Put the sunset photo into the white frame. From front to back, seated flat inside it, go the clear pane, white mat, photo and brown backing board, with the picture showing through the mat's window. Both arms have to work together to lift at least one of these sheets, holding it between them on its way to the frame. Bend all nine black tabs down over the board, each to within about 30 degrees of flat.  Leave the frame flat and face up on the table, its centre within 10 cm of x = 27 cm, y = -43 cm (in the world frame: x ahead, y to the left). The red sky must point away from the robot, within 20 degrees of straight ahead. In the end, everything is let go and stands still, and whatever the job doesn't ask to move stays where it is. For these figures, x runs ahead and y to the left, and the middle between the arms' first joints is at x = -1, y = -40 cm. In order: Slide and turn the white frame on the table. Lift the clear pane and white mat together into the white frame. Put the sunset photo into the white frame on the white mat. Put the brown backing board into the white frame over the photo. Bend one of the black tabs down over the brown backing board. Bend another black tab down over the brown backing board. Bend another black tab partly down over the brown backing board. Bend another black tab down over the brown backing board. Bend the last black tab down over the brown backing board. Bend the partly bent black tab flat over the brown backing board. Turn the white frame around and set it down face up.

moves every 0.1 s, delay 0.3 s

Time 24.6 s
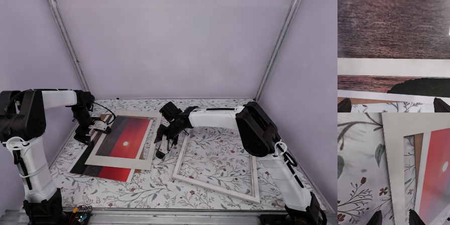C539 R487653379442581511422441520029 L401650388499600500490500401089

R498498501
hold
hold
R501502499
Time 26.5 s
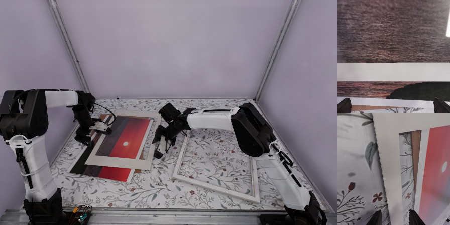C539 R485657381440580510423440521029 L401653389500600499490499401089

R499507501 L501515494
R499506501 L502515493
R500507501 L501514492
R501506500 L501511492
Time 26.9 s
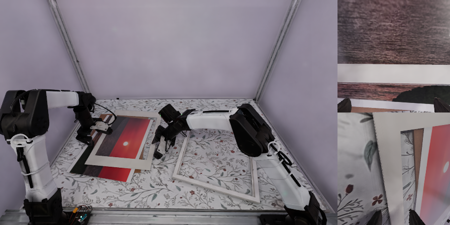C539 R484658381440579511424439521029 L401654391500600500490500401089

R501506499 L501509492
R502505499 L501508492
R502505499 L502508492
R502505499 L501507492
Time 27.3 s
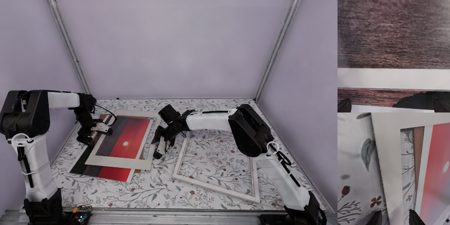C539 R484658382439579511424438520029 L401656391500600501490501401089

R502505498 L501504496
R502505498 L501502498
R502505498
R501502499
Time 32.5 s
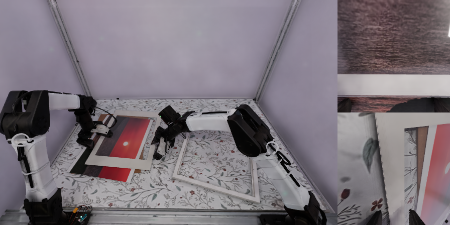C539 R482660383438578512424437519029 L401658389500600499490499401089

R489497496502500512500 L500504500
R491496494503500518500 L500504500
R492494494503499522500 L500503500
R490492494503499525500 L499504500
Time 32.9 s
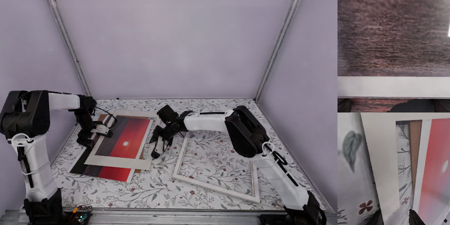C539 R480659384435575513428434519029 L401658389500600499490499401089

R488490495503498526500 L500504500
R486486495504498525500 L500503500
R485482494504498524500 L500504500
R483475495505498522500 L500504500
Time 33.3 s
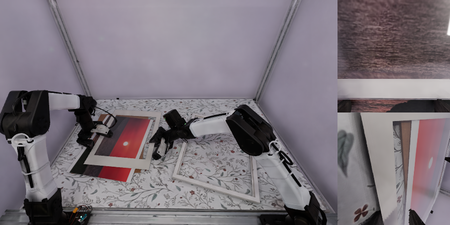C539 R479659384421559517443419516029 L401658389500600499490499401089

R482470495505497522500 L500503500
R483461495505497521500 L500504500
R484453495505497522500 L500504500
R485449495505497520500 L500504500
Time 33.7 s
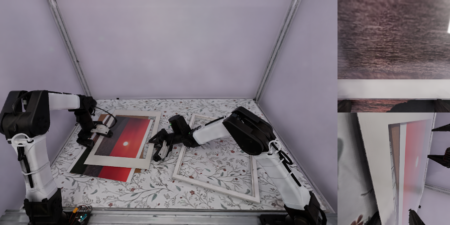C539 R478659384413545519457411513029 L401658389500600499490499401089

R484446496505496520500 L500504500
R484446498507496518500 L500504500
R484447498507496516500 L500504500
R486451498508496514500 L500504500
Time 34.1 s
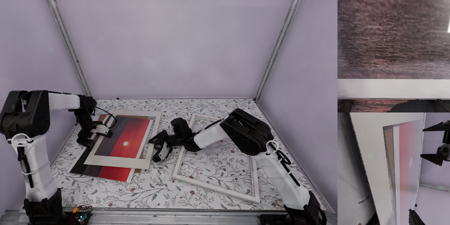C539 R477659383410538519464408516029 L401658389500600499490499401089

R487454498508496513500 L500504500
R487454498508496513500 L500503500
R487454498508496513500 L500503500
R488456499508497512500 L500503500
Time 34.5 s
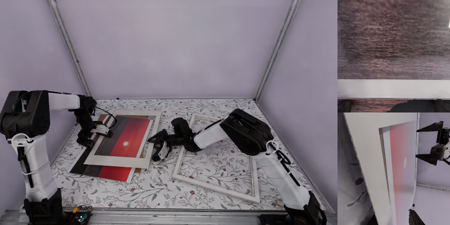C539 R477657383408536519467407516029 L401658389500600499490499401089

R489460500507498510500 L500504500
R491465501506499508500 L500504500
R494470502505499506500 L500504500
R496474504504500505500 L500504500
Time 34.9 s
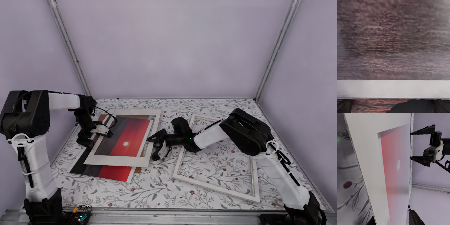C539 R475654382407531517471405514029 L401658389500600499490499401089

R498480504503501504500 L500504500
R499490504 L500504500
R500499503 L500504500
R501505503 L500504500
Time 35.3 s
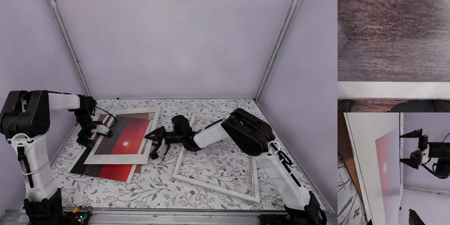C539 R473646382404524517477403509029 L401658389500600499490499401089

R501506502 L500504500
R501507502 L500503500
R501507502 L500503500
R501506502 L500504500
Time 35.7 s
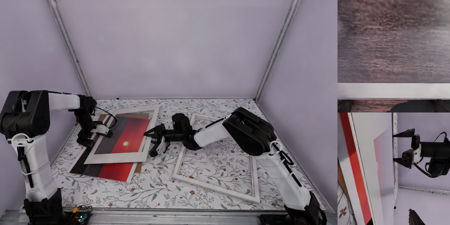C539 R473645382404522517479403508029 L401658389500600499490499401089

R501506502 L500503500
R501506502 L500503500
R501506501 L500504500
R501506500 L500504500
R501506500 L500504500
R501506500 L500504500
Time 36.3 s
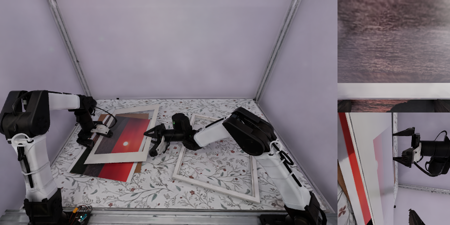C539 R473644383404522518479403508029 L401658389500600499490499401089

R501506500499499498471 L500504500
R501505500500499499471 L500504500
R501504500500499499483 L500503500
R501504500 L500504500
R500503500 L500504500
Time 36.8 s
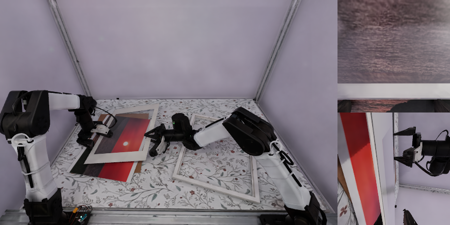C539 R473645383404523518478403509010 L401658389500600499490499401089

R500503500 L500504500
R500503499 L500503500
R500503499 L499502500
R501500499 L498497500
R501497499 L497491501
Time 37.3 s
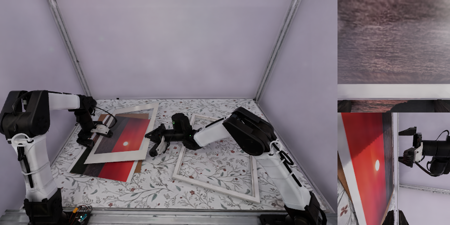C539 R473645383405524518478403508003 L401658389500600499490499401089

R504489499 L497482502500500499500
R507481498 L498474503
R517471499498500501498 L504467504500501495500
R527461499497501502498 L511461507501501493500
R529459499498501503498 L513464507502501492500
R533454500498502505498 L518465505502502490500
R533452500499502507498 L524465504502502489500
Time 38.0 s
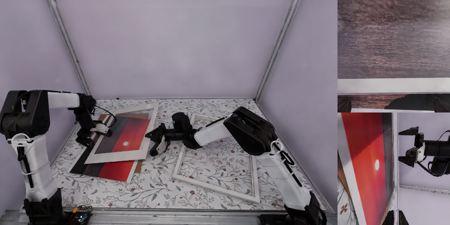C539 R475643383405525517477403510003 L401654389502600497490497401089

R535453497498501507498 L528463505503503488500
R537449498498501508498 L531461507504503487500
R537446499499501509498 L534460506503503486500
R537448498499501508498 L534460506503503486500
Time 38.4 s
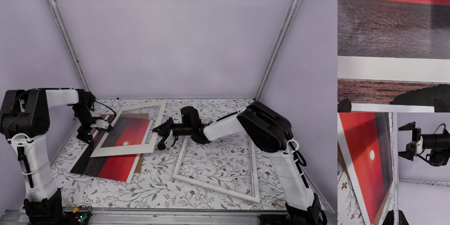C539 R484637385405524520478403514003 L404651390509600496490497401089

R537450496499501508498 L534459506503502485500
R537452495498501507498 L534461504502502485500
R537456494498500507498 L534462503501502485500
R538458495497500507498 L535462503501502485500
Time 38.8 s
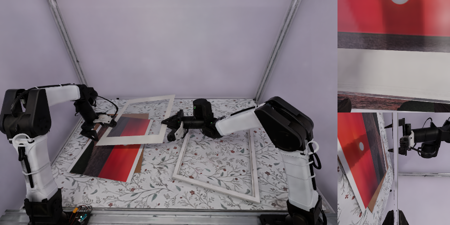C539 R496624387404519523485403518003 L413645392520598497486500401089

R540460495496500507498 L536463503501502485500
R539463494495500506498 L535466502500502486500
R541464494494500506498 L533468501499502486500
R543464494494500507498 L531470501498502486500
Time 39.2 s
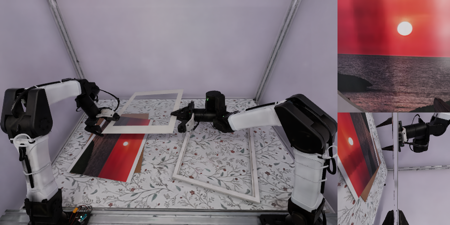C539 R507615389404515524490403521003 L421638393532595498485503401089

R543466494494500507498 L529474501498502487500
R545467494493500507498 L524479500497502489500
R544465493493500507498 L520482499498502492500
R543465492494500507498 L517483499498501493500
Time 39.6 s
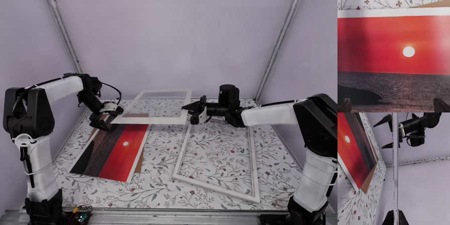C539 R519608390404513526495405529003 L429632395543590498483505402089

R542471490492499506498 L513484499499501494500
R541478490490498505498 L511484500500500495500
R541482490488498505498 L509486501500500496500
R541482491488498505498 L508486501500500496500
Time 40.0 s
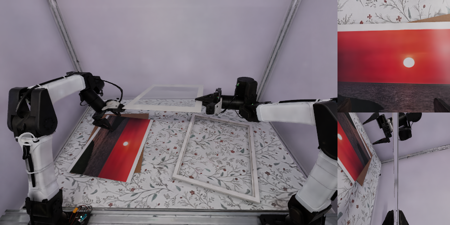C539 R531599393404509528501406533003 L432631394546589495482504402089

R541478490489498505498 L507486501500501496500
R539476490490498505498 L507486501500501496500
R539472491491498505498 L506489501500501497500
R539469491491498505498 L505494499
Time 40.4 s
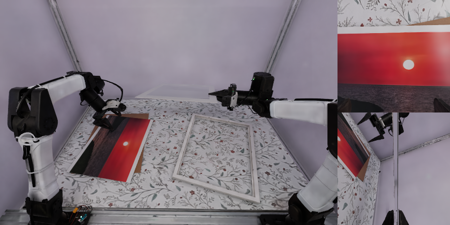C539 R547595394405507529507410544003 L433631394547588495483503402089

R537469491492498505498 L502498498
R532473490492497505498
R526477489493497504498
R515483488481497507498
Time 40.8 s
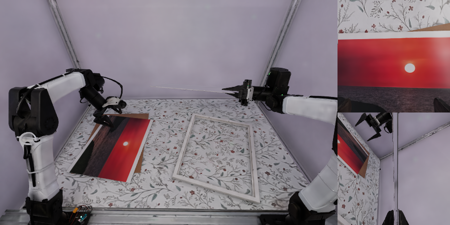C539 R560589396405505531512415551003 L435628395550587494482504402089

R506488488469498510498
R499492488452499515498
R498493490440500518498
R498492491432501520498
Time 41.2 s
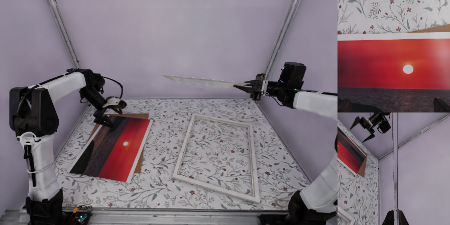C539 R568585396405503531517423562003 L435628394550586494482503402089

R498492491429501521498
R498492491427501521498
R498491491426502522498
R498491491426502522498
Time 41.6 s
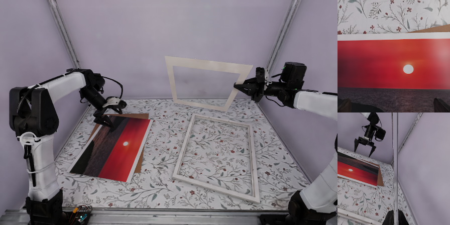C539 R568585394405504530528473592003 L435628394550586494482503402089

R498491492426502522498
R498491492432502520498 L508500502501500498500
R498491492438502518498 L515500502500501496500
R501494491455501512498 L530500504499502492500
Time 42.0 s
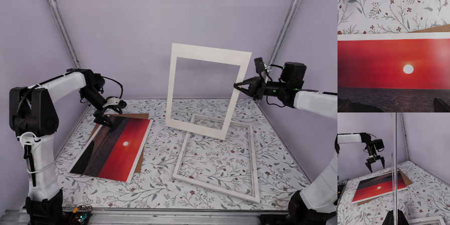C539 R567584394405504530529543585003 L435628394550586494482503402089

R503497490470501507498 L543499505498503488500
R505499490482501503498 L546499505497503486500
R508505488485501500498 L549497505496502485500
R512509486485501499498 L549495505496502484500
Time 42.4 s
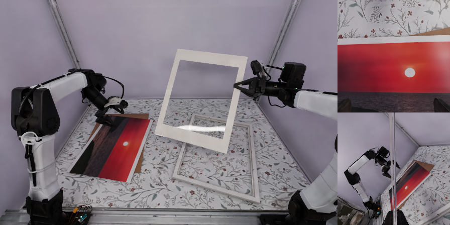C539 R567583394405505530522580555003 L438628395552585493480504402089

R515513485485501497498 L551494506495502483500
R511512485489500498498 L540495504496502486500
R511517484487499497498 L541495503495502486500
R512524485485499497498 L542494503494502486500
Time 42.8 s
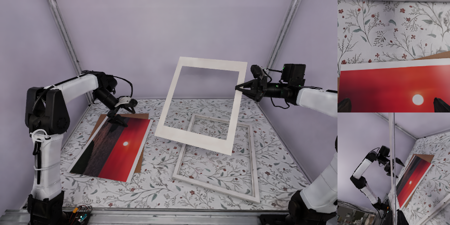C539 R570586394405510531522589540003 L452629397561578488476503403089

R515529485482500497498 L549493505494503484500
R512526486485500498498 L540494502494503487500
R512528483483500497498 L541495500493503487500
R513527483482500497498 L541493501492504486500
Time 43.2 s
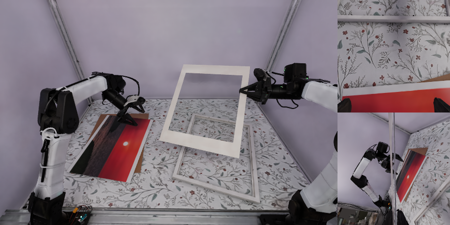C539 R575589392406517531526592529003 L465630399570569483473503404089

R515526484482500497498 L542491502492504486500
R518533481481501498498 L537493499492504488500
R520537479481501499498 L531496493490503490500
R515530481485500500498 L521494492491502493500
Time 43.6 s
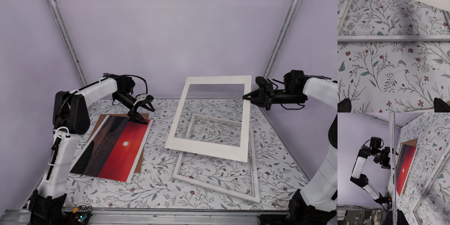C539 R580597390408525529530594514003 L478630402577560478469504405089

R515531481487500501498 L512493495493501495500
R515531481488500503498 L506494495494500497500
R514529482490500503498 L502495495495500498500
R512530481489500504498 L502497494495500498500
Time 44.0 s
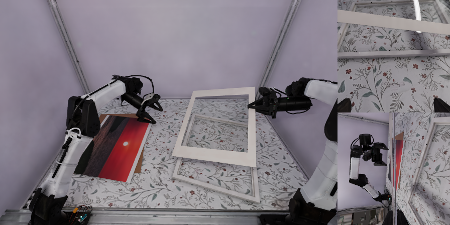C539 R587607388409531528532595499003 L485630402580553473466502406089

R509527481490500504498 L502497495496500498500
R506522482491500505498 L502497495496500498500
R504518483491500505498 L501498496496500499500
R502515484492500505498 L501499496497500499500
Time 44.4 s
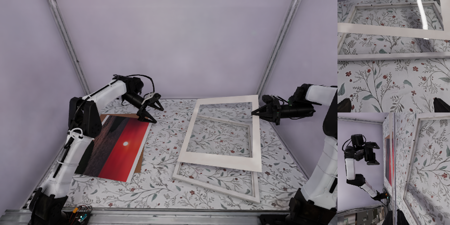C539 R592615387409533527532594494003 L485630402580552472466501406089

R500512485492500504498 L501500497
R499510485492500504498
R499509486492500504498
R499510486492500505498
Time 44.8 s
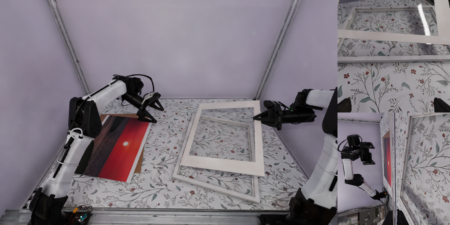C539 R596621385409533527531595491003 L486629401581550470466499406089

R500511486491500505498
R498509485491500505498
R497506486492500505498
R495502486493500505498 L500498501
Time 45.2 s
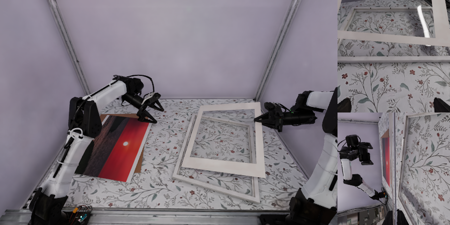C539 R597623385409533527531594490003 L486630400581550470466497406089

R494501487493500505498 L499498501
R494501487493500505498 L499498501
R494501487493500505498 L500497501
R495500489493500504498 L499496501
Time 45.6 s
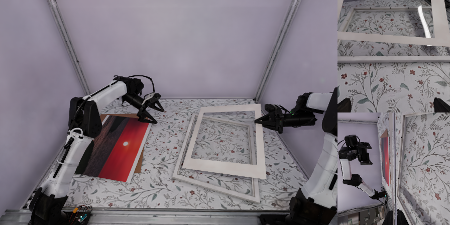C539 R598624385409533527531594490003 L486630400581550470466497406089

R497498493496500503498 L500496501
R499497497498500502498 L500496501
R499497499 L500497501
L500497501
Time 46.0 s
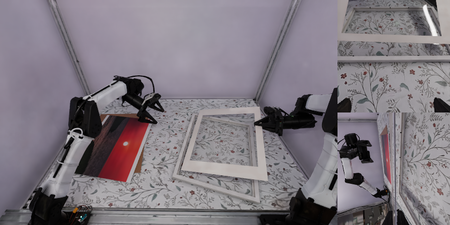C539 R596625382408532525529595485003 L486630400581550470466497406089

L500497501
L500497501
L500497501
L499497500
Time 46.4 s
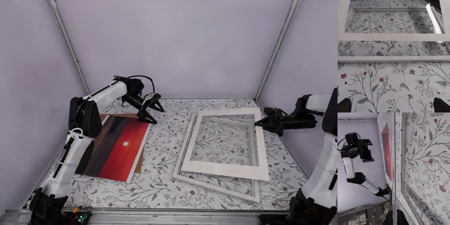C539 R596624381408531524528595483003 L486630400581550470466497406089

L499499500
hold
hold
hold
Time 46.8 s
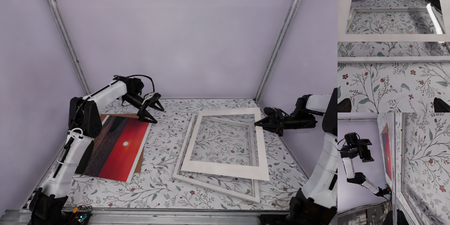C539 R596624381408531524528595483003 L486630401581550470466498406089

hold
R501503503
R500507504502500500498
R500514507503499500498
R500521509504499500498
R500523509505498499498
R499522509506498499498
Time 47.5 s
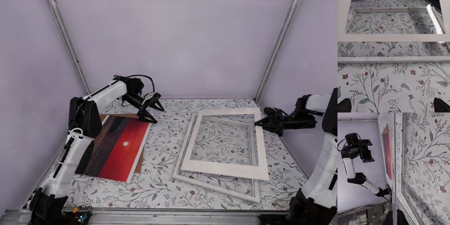C539 R596625382408531524527595484003 L486630401581550470466498406089

R498517506505498498498
R497514504505498499498
R496511502503498499498
R496511500502498499498
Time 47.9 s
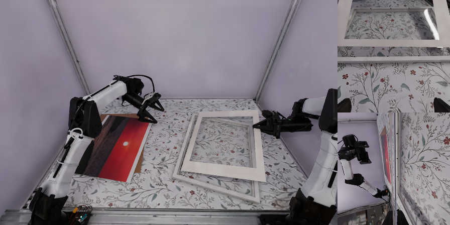C539 R597631384408530524527595485003 L486630401581550470466498406089

R495509498
R495507497
R494505495
R494504494
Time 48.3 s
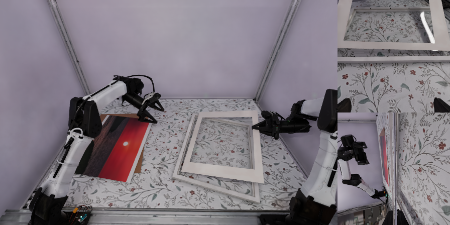C539 R597634385408530525527595487003 L486630401581550470466498406089

R494503493
R494501492502498499498
R494499493503499499498
R494498493504499498498
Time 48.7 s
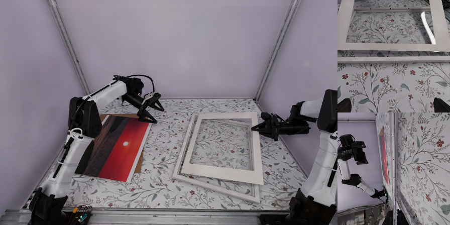C539 R597635383408530524527595486003 L486629400581550470466498406089

R495498495504499498498
R496496497504499498498
R497497500503499498498
R497499500503498498498
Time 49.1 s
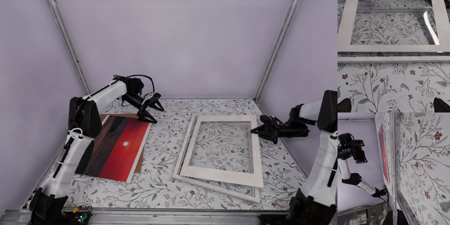C539 R596637381407529524526595484003 L486629400581550470466498406089

R497501501502498498498
R497502501501498499498
R497504501
R496505502
R494506503500498499498
R492505505
R491505506
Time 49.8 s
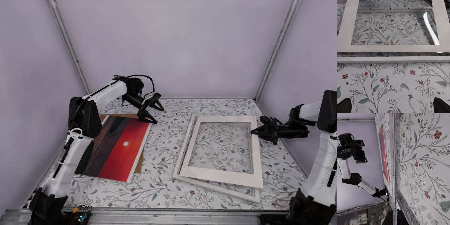C539 R596637381407529524525595484003 L486629400581550470466498406089

R490505507
R492505506
R493505505
R495505503
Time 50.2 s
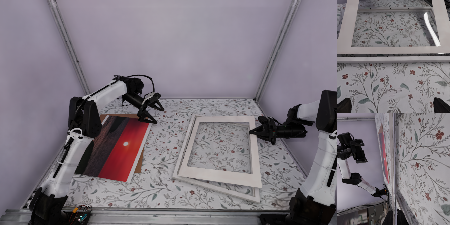C539 R594638382407529523525595484003 L486629400581550470466498406089

R496504502
R497504500
R497503500
R497503500
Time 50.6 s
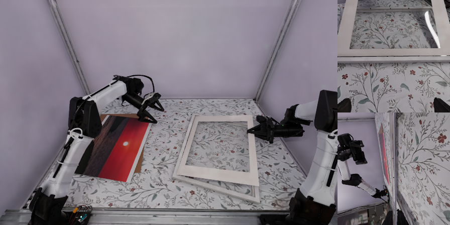C539 R593638383407528523525595483003 L486629400581550470466498406089

R497503500
R497503499
R498503499
R499502499
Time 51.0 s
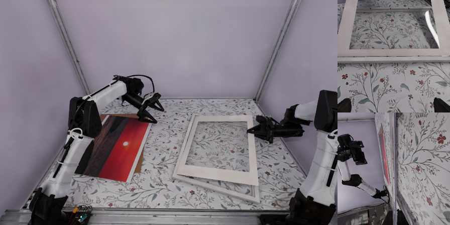C539 R593638384407528523525595483003 L486629400581550470466498406089

R500501500502499498498
R500501500502499498498
R501501500502499498498
R501501501502499498498
